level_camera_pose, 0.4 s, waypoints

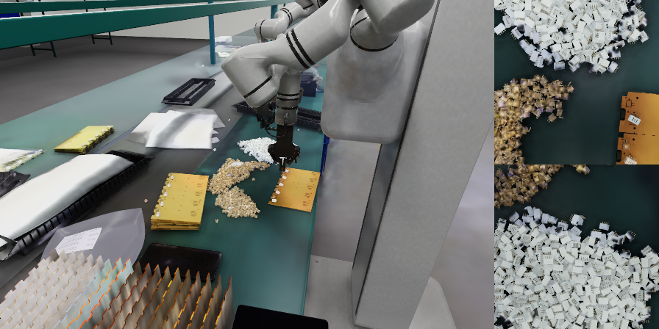R 65 417 1060, 0 100 0, -77 0 64, 16. L 101 429 773, -1 100 0, 98 1 -18, 4. Camera 479, 0 48 88, 100 0 0
R516604515500600500423500564016 L525607443499600500598501482004

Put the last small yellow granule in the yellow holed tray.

R516604516500600500423500564017 L528607449499600500599500486000
